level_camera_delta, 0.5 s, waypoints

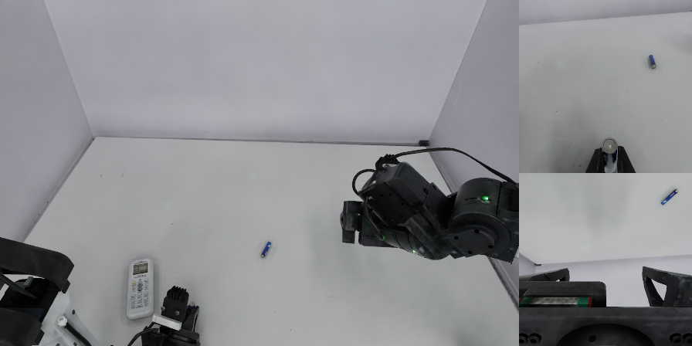R 206 458 403, -7 68 73, -100 -8 -1, 95. L -120 632 318, 26 26 93, 96 0 -27, 9. Camera 671, 1 66 76, 100 -2 0

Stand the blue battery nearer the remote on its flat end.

R500500500 L497519500500500502492
